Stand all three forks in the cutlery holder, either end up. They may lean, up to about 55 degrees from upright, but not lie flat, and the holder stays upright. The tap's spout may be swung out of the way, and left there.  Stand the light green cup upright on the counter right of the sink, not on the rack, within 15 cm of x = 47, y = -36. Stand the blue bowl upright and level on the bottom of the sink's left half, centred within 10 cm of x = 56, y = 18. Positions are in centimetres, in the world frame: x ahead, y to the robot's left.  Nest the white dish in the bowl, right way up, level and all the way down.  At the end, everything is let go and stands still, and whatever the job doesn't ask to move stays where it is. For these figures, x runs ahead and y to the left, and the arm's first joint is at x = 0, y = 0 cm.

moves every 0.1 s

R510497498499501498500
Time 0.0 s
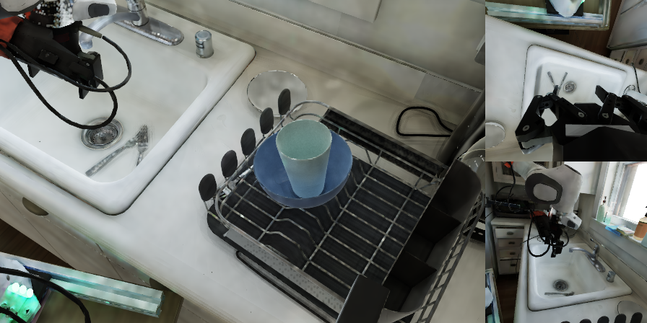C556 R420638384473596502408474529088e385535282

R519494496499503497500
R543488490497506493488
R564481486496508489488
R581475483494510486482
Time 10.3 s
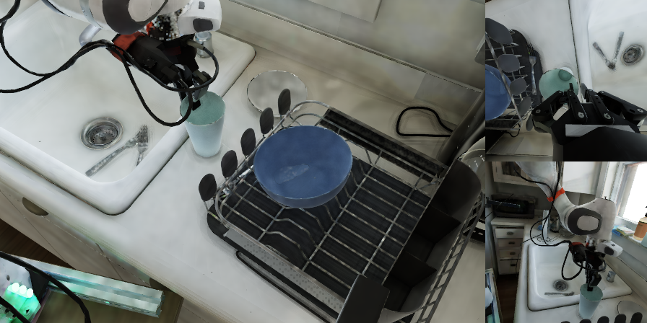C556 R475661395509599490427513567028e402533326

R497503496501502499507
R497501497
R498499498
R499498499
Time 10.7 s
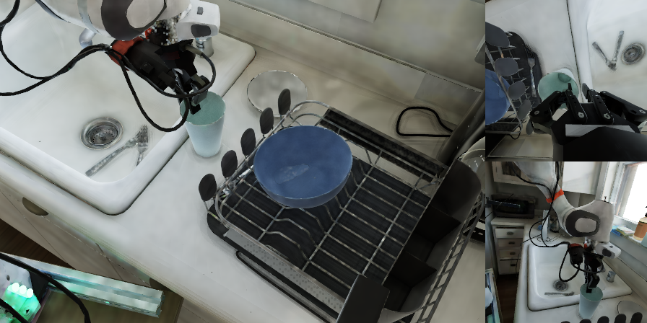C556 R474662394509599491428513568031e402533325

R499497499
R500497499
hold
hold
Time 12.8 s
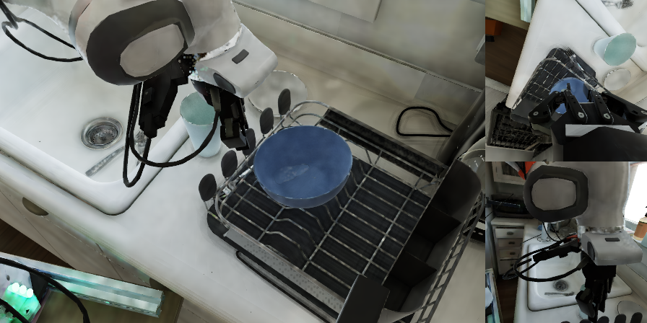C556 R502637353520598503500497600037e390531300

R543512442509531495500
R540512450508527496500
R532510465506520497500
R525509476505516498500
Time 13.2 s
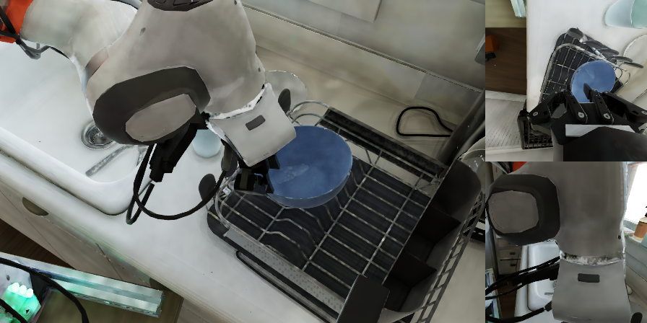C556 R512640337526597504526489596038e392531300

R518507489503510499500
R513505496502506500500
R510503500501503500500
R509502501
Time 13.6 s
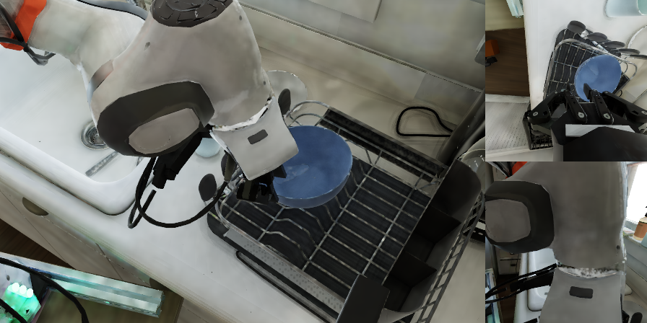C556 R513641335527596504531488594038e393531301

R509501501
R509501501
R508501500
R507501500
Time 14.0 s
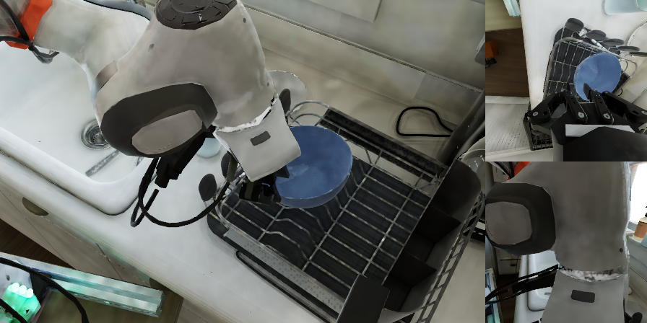C556 R515641335527596504533487594038e394531302

R505500500
R502500500
hold
hold
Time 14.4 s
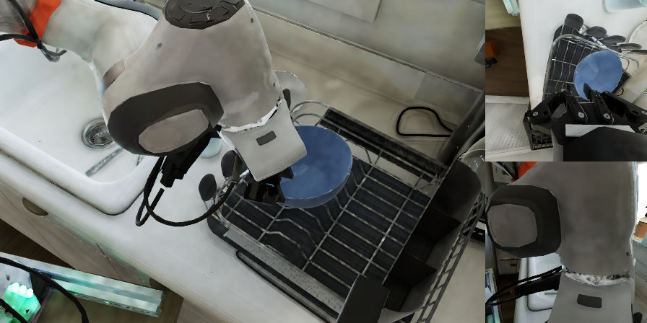C556 R516641335527596504533487594038e395531303

R498499500
R498499500
R498499500
R498499501
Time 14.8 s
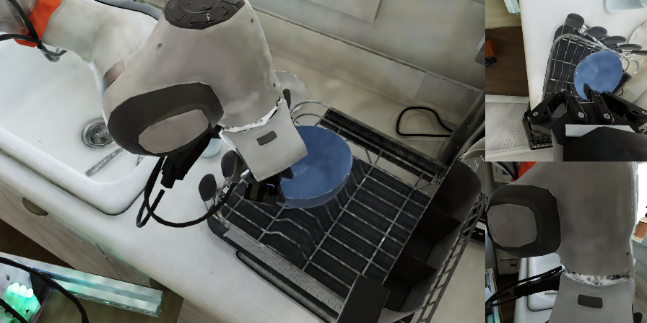C556 R516641335527596504532488594038e395531303

R498499501
R498499501
R498499500
R498499500
R501510501
R504521502501500502500
R507532503
R511540502
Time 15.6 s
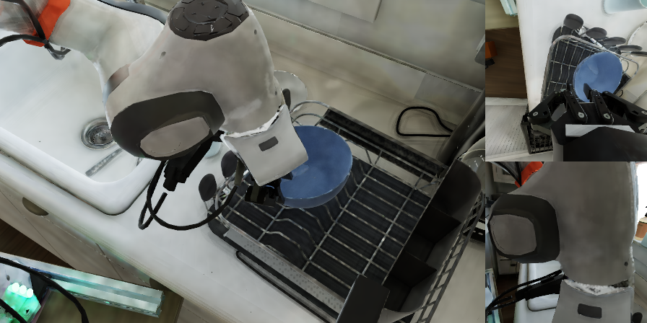C556 R516645336525597506532486594038e397531305

R512540501498500501487
R511537501498500501487
R509525501498500500490
R508514501
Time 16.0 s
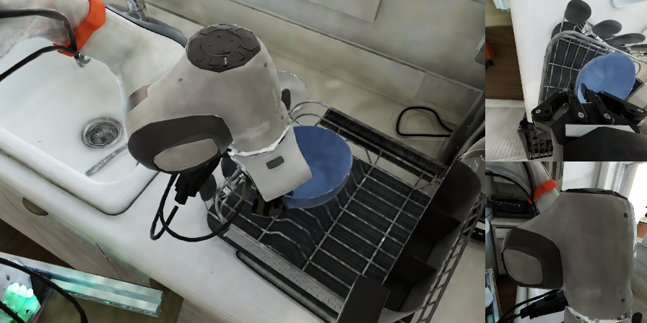C556 R518654336524597505533487594024e404532311

R507507500499500500476
R506503500499500500476
R506502500499500500479
R505502500499500500489
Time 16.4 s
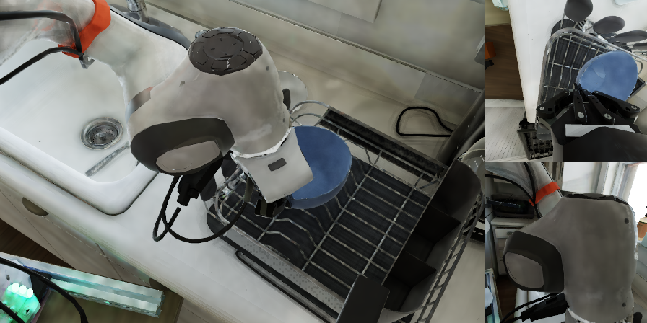C556 R519655336525597505533487594004e405532312

R504503501
R502503502
R501503501
R500503500
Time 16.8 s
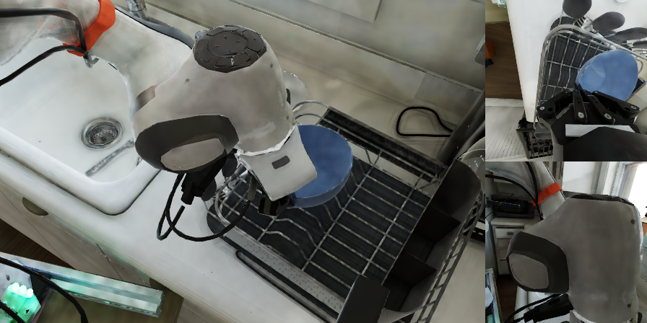C556 R520655337525597504532487594003e406532313

R502496496
R505489493
R506473492
R506459492
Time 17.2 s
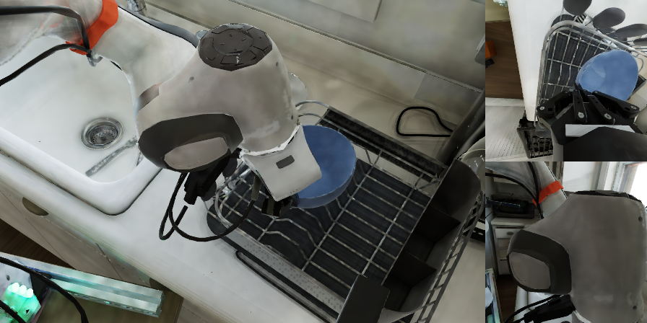C556 R521653336524597504533488594003e406532312

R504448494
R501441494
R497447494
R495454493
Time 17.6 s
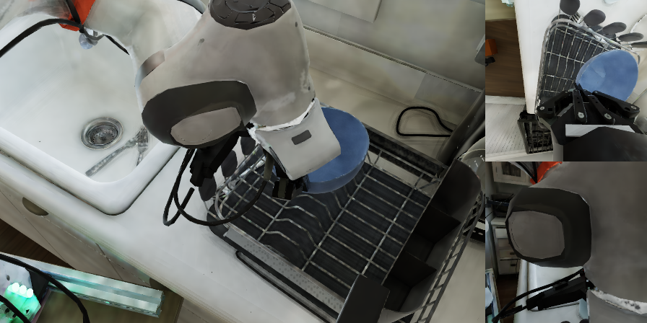C556 R524640336524597505531487594003e402531309

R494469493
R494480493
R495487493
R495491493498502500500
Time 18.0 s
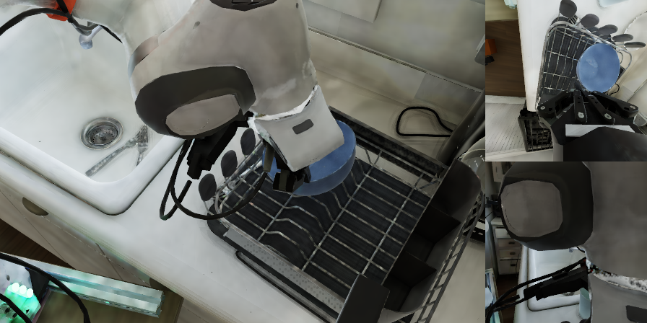C556 R523636336524597506531487594000e399531306

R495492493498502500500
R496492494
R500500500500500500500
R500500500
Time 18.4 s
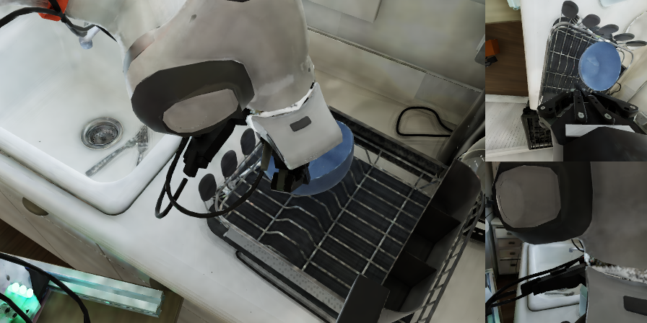C556 R523634335524597504532488594000e398531305

R500503501
R500503501
R500503501
R498510506498500497514
R495516512497500494511
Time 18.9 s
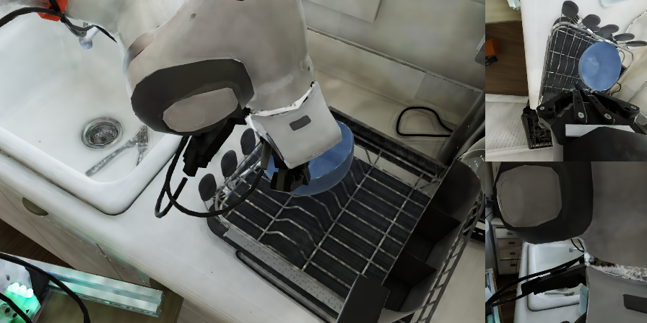C556 R523634335525597503532489594008e398531305

R490529522494501489529
R486538530493501485520
R489545528495501486525
R494548524497500489516
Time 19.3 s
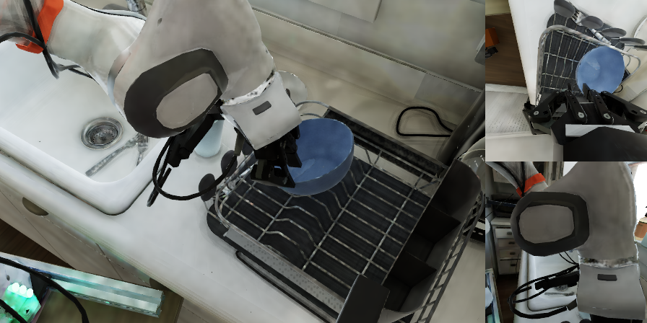C556 R520643342537593494532493594037e399531308

R504545513500500493500
R512541506501500496494
R515535502501500498485
R515531502501499498486
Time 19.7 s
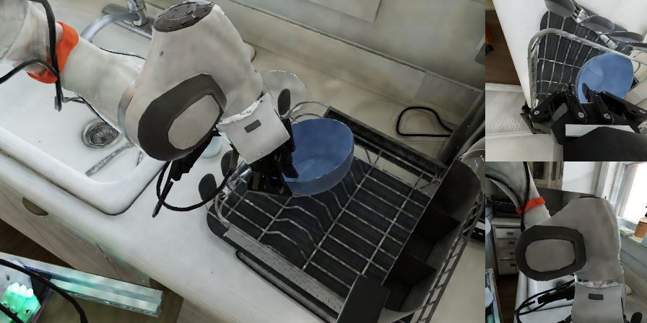C556 R520654343540592493532493594028e405532313

R513521503501499498494
R511513504
R510507504501499498475
R509504503501499498475
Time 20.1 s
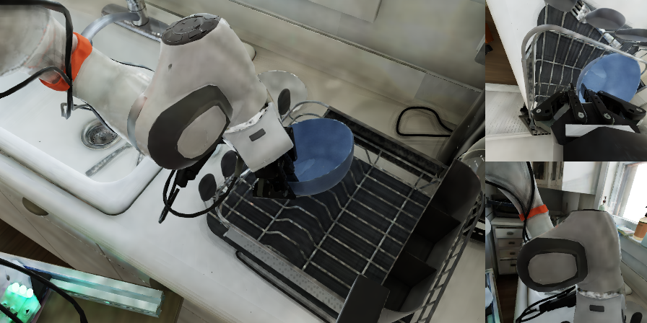C556 R522657343540592493532493594016e408533315

R507504503501499498479
R507504503501499498489
R505505502501499499495
R504505502
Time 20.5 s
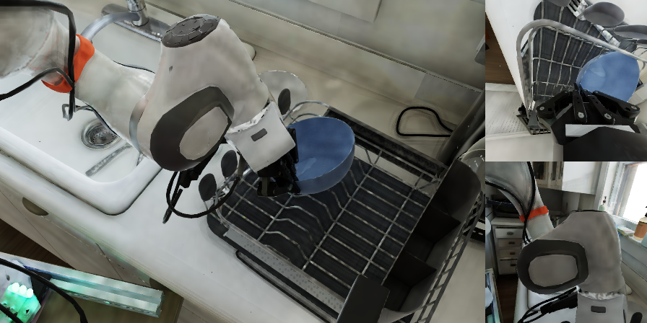C556 R523657344542591495531491595004e409533316

R502505500
R500505498
R504499494
R508494491
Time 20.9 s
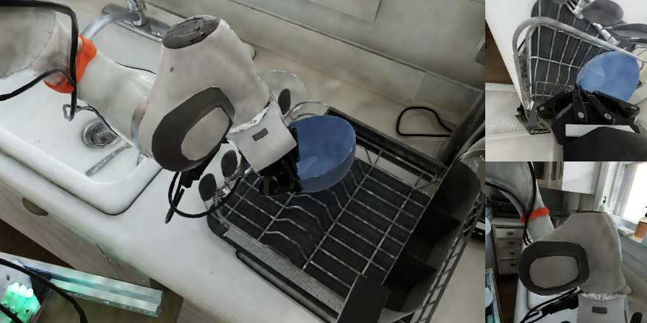C556 R524657345542591495531490595004e409533316

R512484487
R515475484
R513463485502500505496
R509452489504500508496
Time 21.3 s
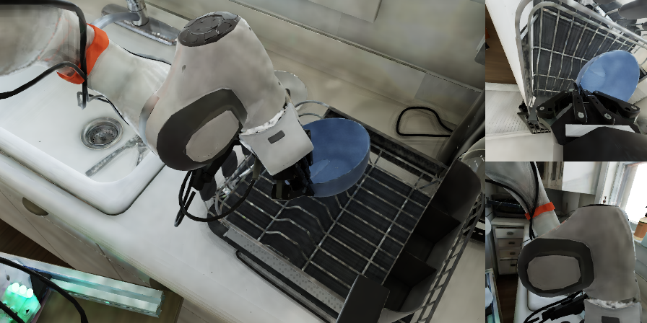C556 R529653340540591495533491594004e409533316

R502445497508499512496
R496442502510498514496
R491449506511497513496
R490457508510496511496
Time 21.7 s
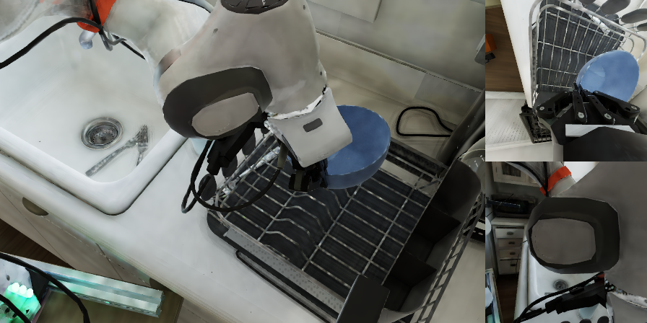C556 R531640338529596501536488593004e407532314

R489471509507496507496
R489481509505496505496
R489487510504497503496
R489489510504497503496
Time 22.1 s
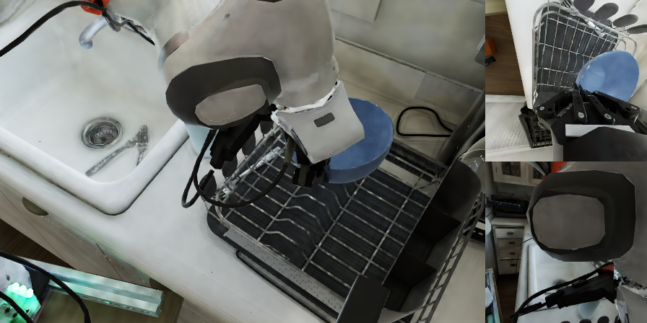C556 R531637338526597503536488593004e406532313

R489488509504497502496
R490488508504497502496
R491488507503497501496
R493490504502498501496
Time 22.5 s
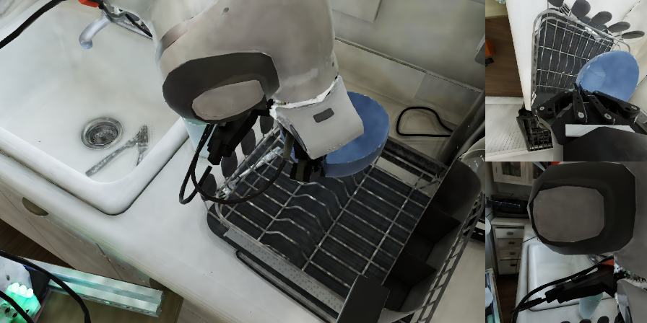C556 R530635340524597506534486593004e405532312

R495494502
R497498500
hold
R500504500
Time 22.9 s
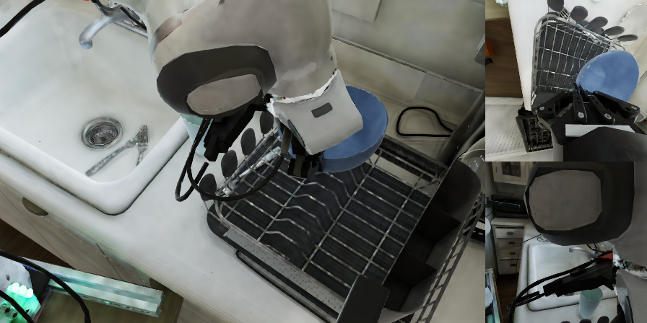C556 R529633340524597507533485593004e403532311

R500504500
R500504500
R500503500
R501503500
R502502500
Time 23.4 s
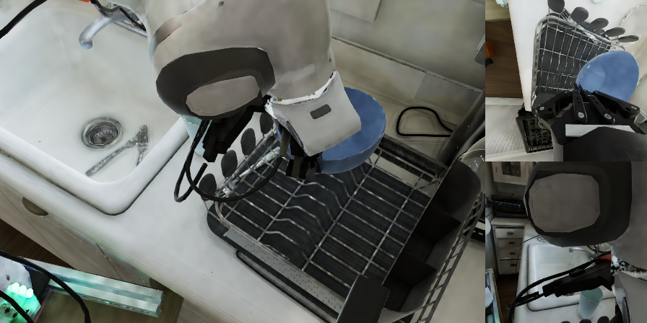C556 R528634340523597507533485593004e403532311

R502501500
R502501500
R502500500
R502500500
R502499500
R502499500
R495498503
R486497506501499500496
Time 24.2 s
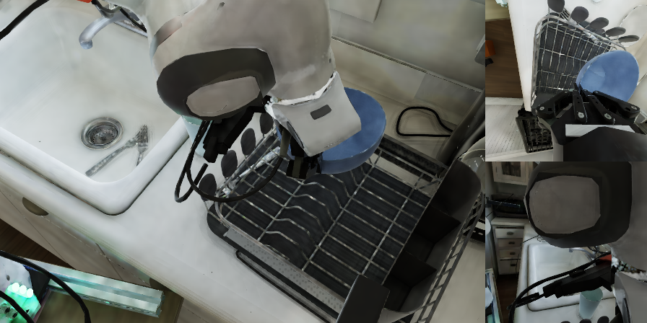C556 R528634340524597507533486593004e403531311

R465494514501498501496
R445490521501496501496
R424485526501495502496
R410481528501494502496
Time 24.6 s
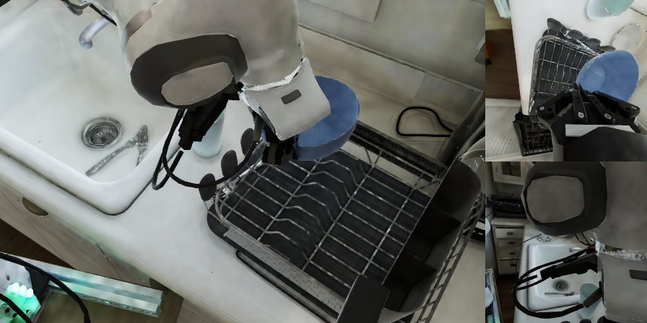C556 R517634347522597509529485594004e396531306

R401479528502494503496
R399478526501494503496
R399480525501494503496
R402482524500495502496
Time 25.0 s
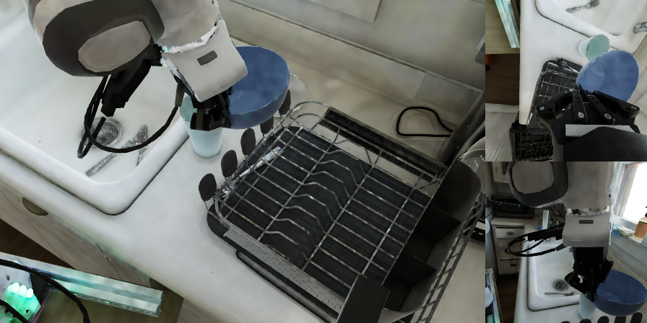C556 R491629359517598513523483596004e379532295

R405485525500495502496
R408488527500495502496
R411491530500495502496
R412493534501496502496
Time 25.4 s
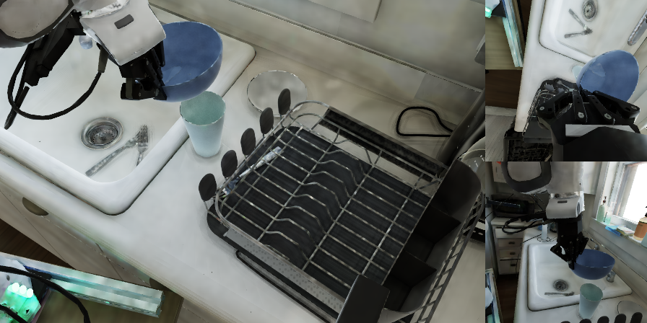C556 R465625370514598515516483597004e367537284

R415496537501496503496
R418498539500496503496
R421500541500496503496
R424502544500496503496
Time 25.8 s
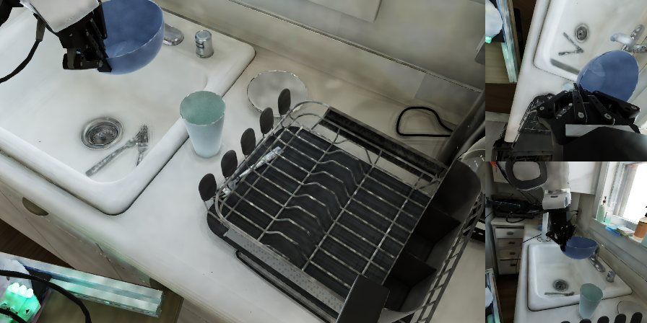C556 R441624385510598518509481598004e363540278

R426504547500496504496
R428506549499496504496
R431507553499496503496
R433507558499496503496
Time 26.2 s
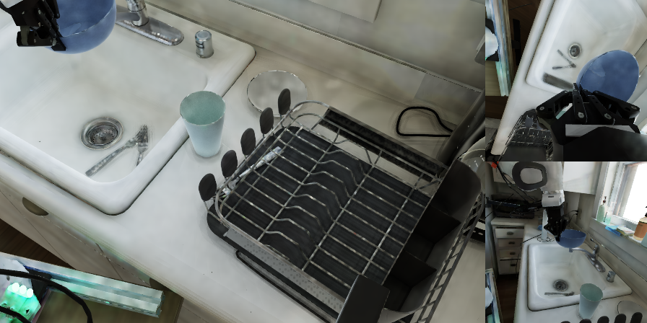C556 R419626399506598520503480598004e366539279

R435507561500496503496
R435508563500496504496
R439513562499496504496
R442518560499497504496
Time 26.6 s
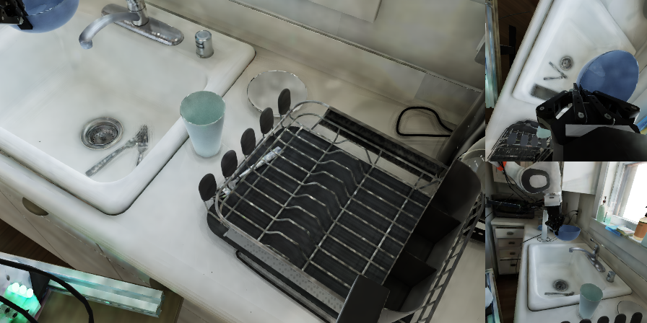C556 R399628416502598522497478598004e371535288

R449527555499497504496
R453535551499498504496
R461544545498498504496
R465551541498499503496
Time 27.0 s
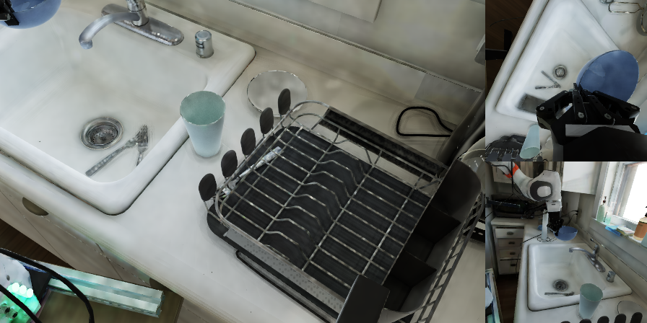C556 R386638429499597522493478597004e376531304

R473560535499499503496
R480567530
R490577524
R496584519
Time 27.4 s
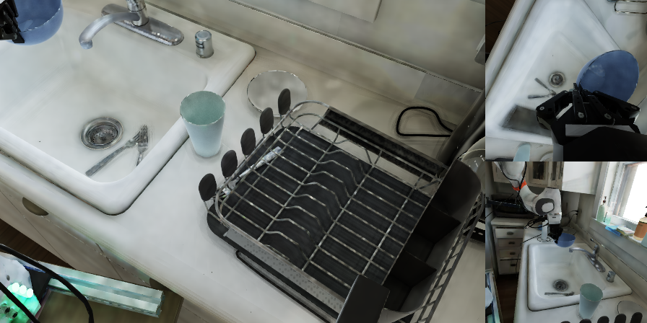C556 R380657436497597523492477597004e383532323

R501590515
R502594513
R502595512
R502596513
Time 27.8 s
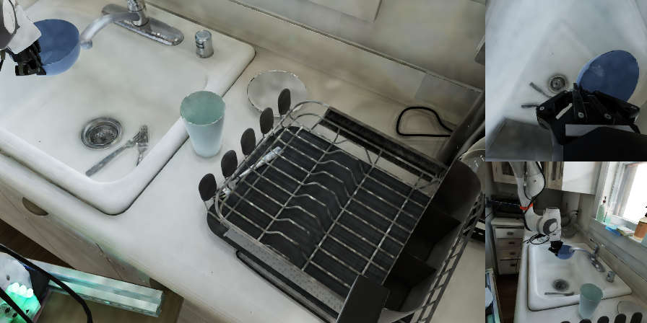C556 R382684438497597522493478597004e393539346

R500594515
R499593516
R499581516
R499571515
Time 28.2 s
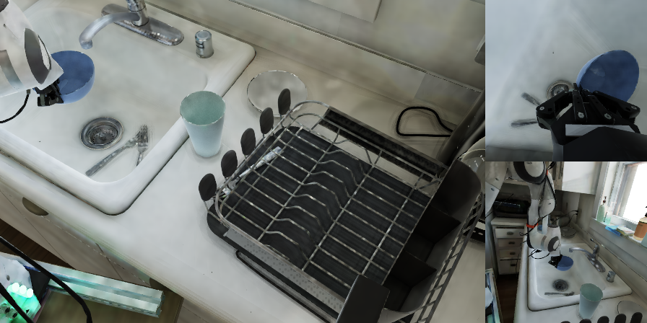C556 R382709439496598521494479598004e393554367

R499552513
R499538512
R499527510
R499520508
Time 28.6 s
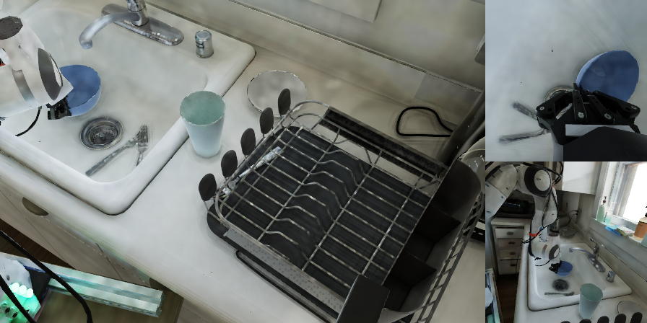C556 R382722441496598521493479597004e390564376

R499512507
R499507505
R499505503500501500522
R499505501499501500522
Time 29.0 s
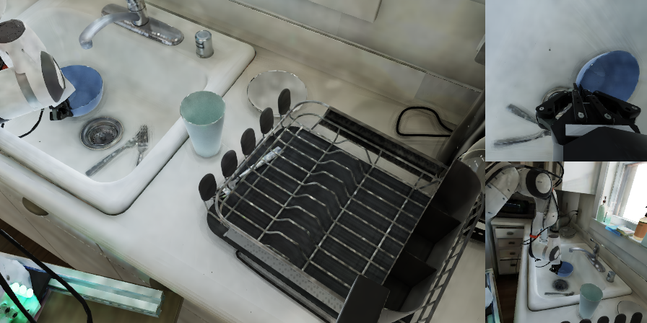C556 R383724442496598522493478597011e390566378

R498505501499501500520
R498504501499501500510
R498503501
R499502500
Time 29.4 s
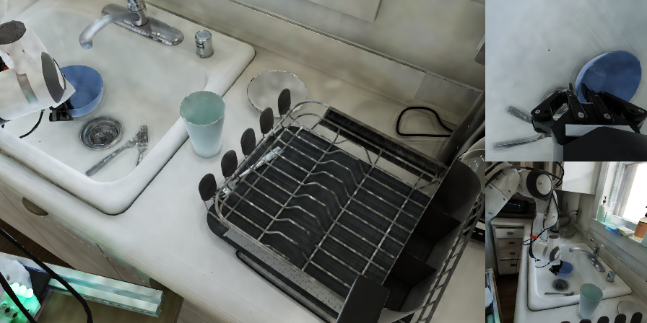C556 R382725443496598522494478597027e390567378

hold
hold
hold
hold
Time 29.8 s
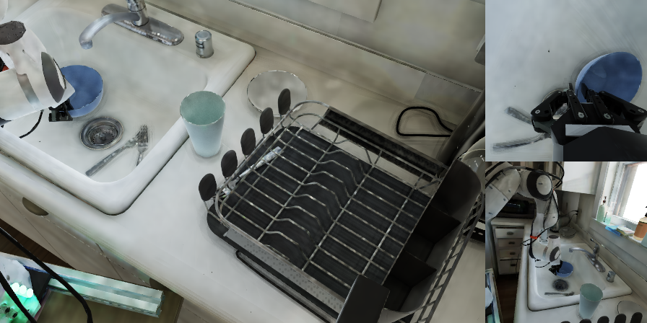C556 R382725443496598522493478597026e389567379

hold
hold
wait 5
R500488498
R500478495
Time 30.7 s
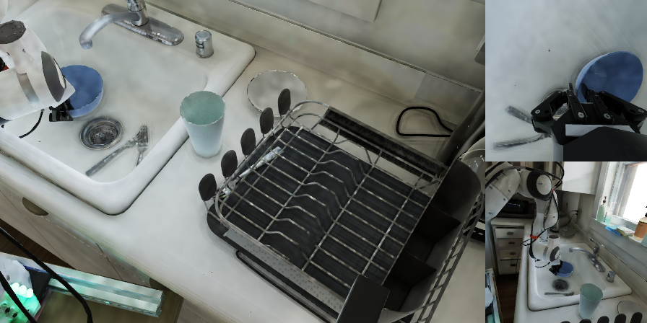C556 R382725443497598521493479597026e390566378

R501463492500499500500
R500450488499498500500
R499432487497491499491
R499419488495485498491
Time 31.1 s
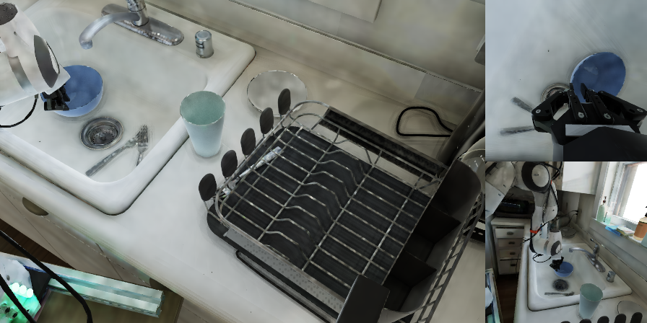C556 R382713443497598520490480598020e393558371

R501407491494478497485
R504402491493475497491
R510405491492473497485
R513411491492472497492
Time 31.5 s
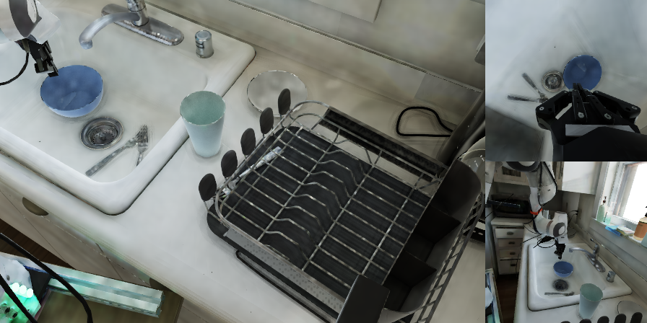C556 R385685445497599512468488594003e399543353

R524421495492472497495
R533428501492472498500
R544439504492473499500
R551448506492473501500
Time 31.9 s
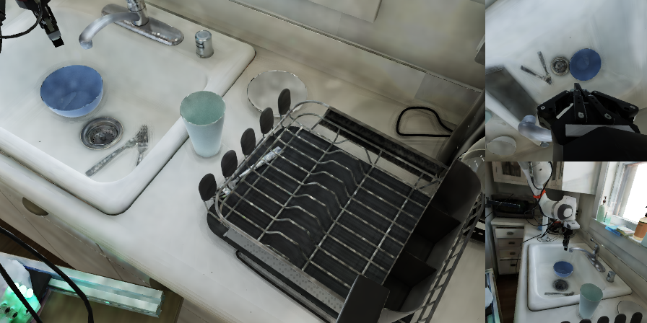C556 R398663444502600503445499583000e396536341

R550464499494475502500
R546476492496477504500
R541488485498478504500
R539493480499479504500
